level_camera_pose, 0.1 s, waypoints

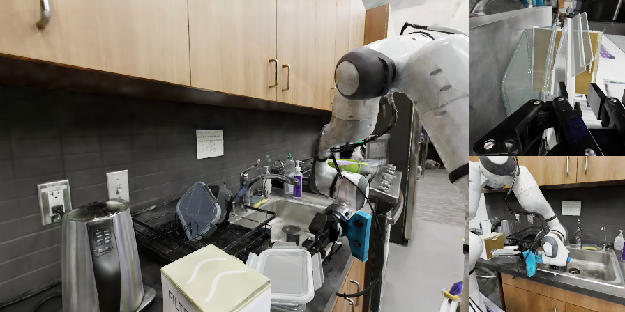R 180 310 539, -69 10 -72, -5 -99 -9, 28. Camera 401, 0 12 99, 100 2 0
R545578385431510428495401491028

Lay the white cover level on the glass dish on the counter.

R545578385431510428496401491073
